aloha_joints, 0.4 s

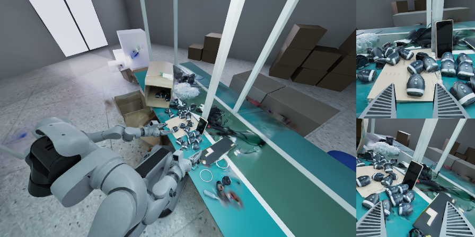R joints -156 5 4 -166 -21 -23 16, 356 -255 186, 92 1 -40, 14 -94 31, 119. L joints 92 42 33 -139 -39 41 32, 492 12 92, 80 -37 -46, -46 -88 -9, 79. Camera -2 -358 871, 59 33 -73, 50 -87 1
[1.606, 0.738, 0.584, -2.435, -0.689, 0.717, 0.553, 0.65, -2.729, 0.090, 0.077, -2.903, -0.374, -0.406, 0.285, 0.99]

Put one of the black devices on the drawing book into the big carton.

[1.554, 0.709, 0.635, -2.332, -0.640, 0.662, 0.504, 0.67, -2.729, 0.090, 0.077, -2.903, -0.374, -0.406, 0.285, 0.99]
